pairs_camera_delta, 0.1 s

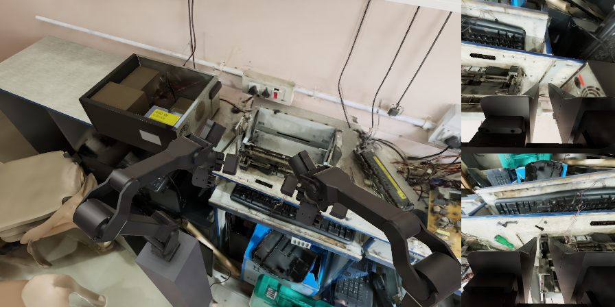R 255 139 852, 23 27 94, -87 -37 32, 19. L -57 24 913, 16 10 98, -96 -21 17, 15. Camera 844, -1 -63 -78

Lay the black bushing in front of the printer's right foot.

R: position x=-3 y=-3 z=-33 rotation rx=+0.1 ry=+0.0 rz=+0.0 grip=+1 | L: position x=+0 y=+0 z=+0 grip=+1
